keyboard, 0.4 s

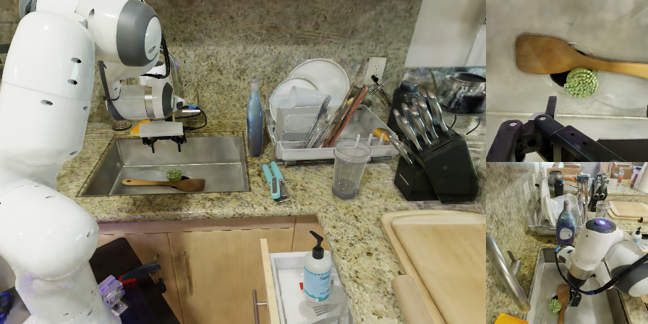R -279 596 990, -4 98 18, -99 -2 -11, 89. Camera 612, 0 54 84, 100 0 0

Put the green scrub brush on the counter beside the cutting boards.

> a2 f11 w6 q1 x1
